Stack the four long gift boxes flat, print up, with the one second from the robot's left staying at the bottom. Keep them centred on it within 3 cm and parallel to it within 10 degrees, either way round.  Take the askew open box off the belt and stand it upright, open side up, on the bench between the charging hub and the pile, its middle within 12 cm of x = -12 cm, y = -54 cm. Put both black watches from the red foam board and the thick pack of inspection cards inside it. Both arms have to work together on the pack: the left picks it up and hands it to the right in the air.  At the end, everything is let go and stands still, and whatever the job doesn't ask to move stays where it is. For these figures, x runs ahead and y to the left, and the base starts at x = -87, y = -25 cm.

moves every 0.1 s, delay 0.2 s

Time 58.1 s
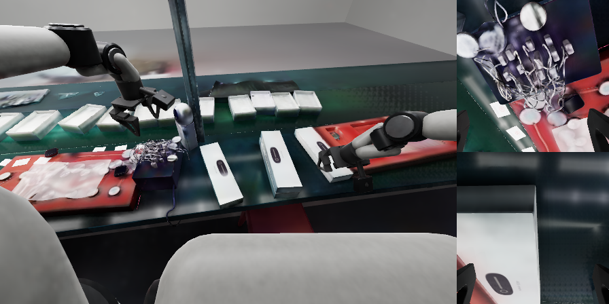C546 R590617337496592539402503482088e607511263 L437578352499600500470500405089e418508264

R505497492502499502500e502496490
R500493503
R498494504
R499495503
R500496503
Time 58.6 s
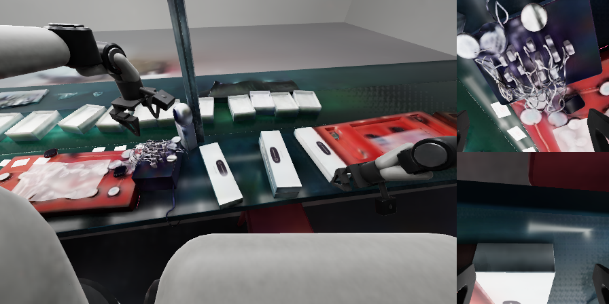C546 R594619329492592539402501479088e609510255 L437578352499600500470500405089e418508264

R499496504
R499497503
R500497502
R500497501
hold
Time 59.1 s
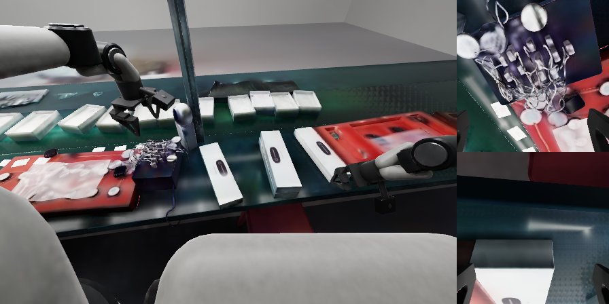C546 R593618330492591540402500479088e609509255 L437578352499600500470500405089e418508264

hold
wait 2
R499505501
R499511502
R500516502
R500519500
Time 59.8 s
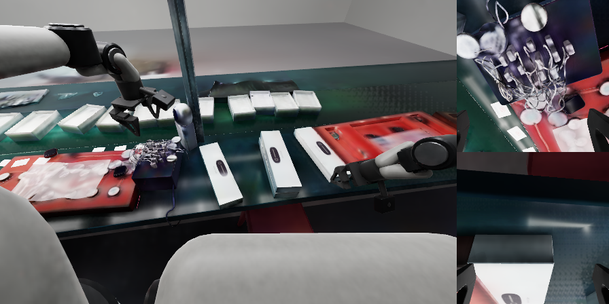C546 R593619331491590542402500479088e609510256 L437578352499600500470500405089e418508264

R500517501
R501511501
R501508504
R500506508
R494505508
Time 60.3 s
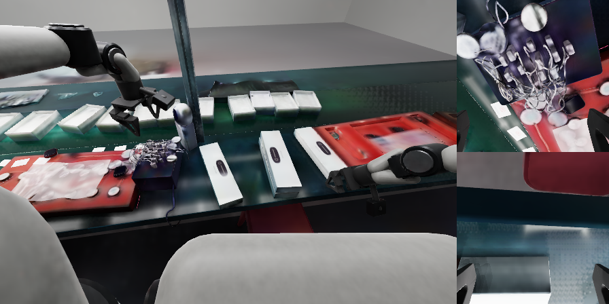C546 R592624332490591541402499479088e609513260 L437578352499600500470500405089e418508264

R489503505
R485502504
R483501504
R481501503
R482501503
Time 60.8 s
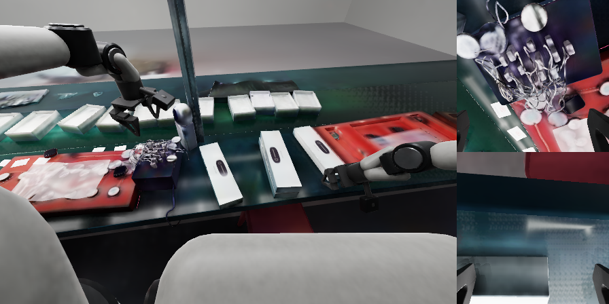C546 R589625335492591542402501480088e609514263 L437578352499600500470500405089e418508264

R486501502
R486501502
R485501503
R482500504
R481500503
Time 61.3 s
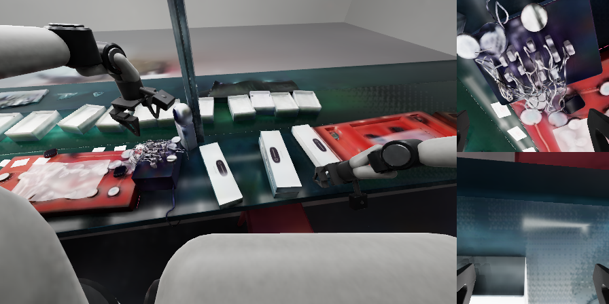C546 R582625338492590542402501480088e608515265 L437578352499600500470500405089e418508264

R482501502
R483501503
R486501502
R491497496
R497493491
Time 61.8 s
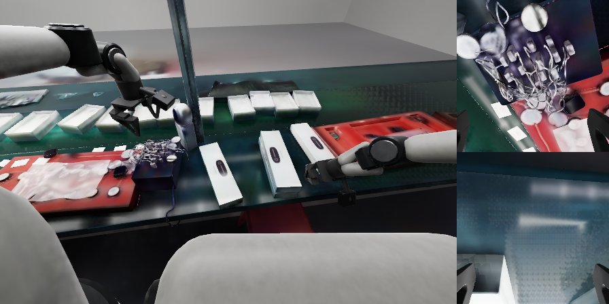C546 R574624339491590542402500479088e607514267 L437578352499600500470500405089e418508264

R501485494
R505478500
R506470514
R508465524
R508476520
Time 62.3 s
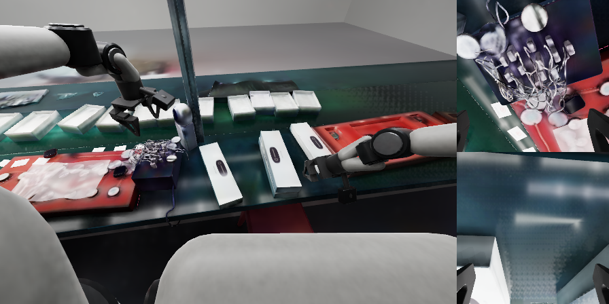C546 R573617339490591541402499478088e607512265 L437578352499600500470500405089e418508264

R504493506
R499505495
R499505494
R500504495
R500505495
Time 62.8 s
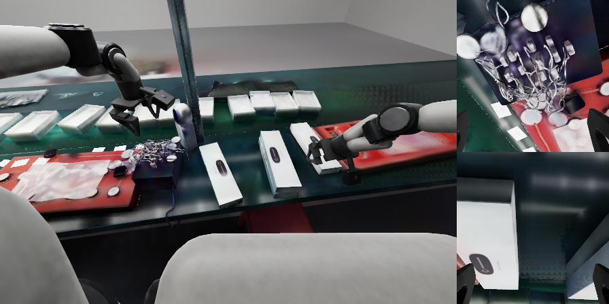C546 R576608346492590543402501479088e606509265 L437578352499600500470500405089e418508264

R499503497
R500501498
hold
hold
hold
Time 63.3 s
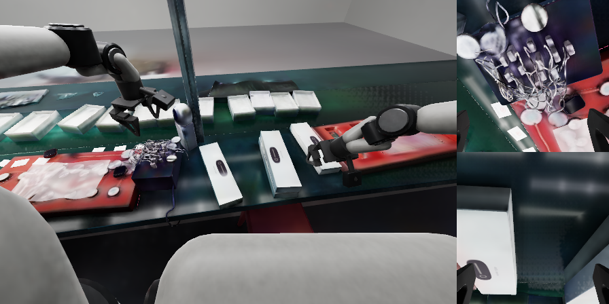C546 R575610345491590542402500479088e605510267 L437578352499600500470500405089e418508264

R502500504e500501503
R507500517499499498500e498506511
R514501531498498496500e496513522
R516500543498499496500e493518529
R516505541495501498500e492524532
R515510534493503500500e491527531
R513514525493505501500e491527527
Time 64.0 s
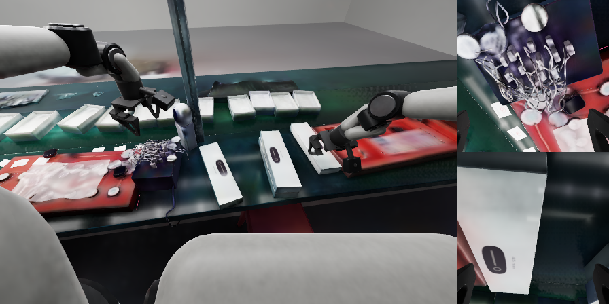C546 R582609360496593538402504479088e603516275 L437578352499600500470500405089e418508264

R509515514493505502500e492523520
R504511506495503502500e495515513
R501505503e497507506
R501500502
R501498502
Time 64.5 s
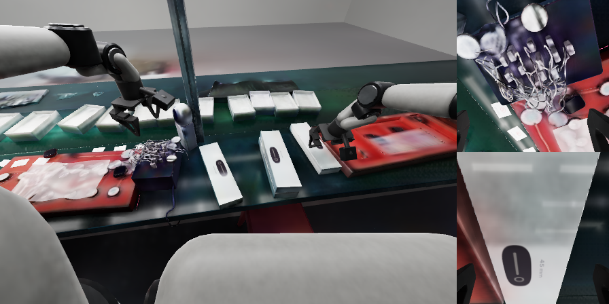C546 R587615367496596529401500485088e600525284 L437578352499600500470500405089e418508264

R501498502
R501498502
R501498502
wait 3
R500501499
R500503498
R501504498
R502505499
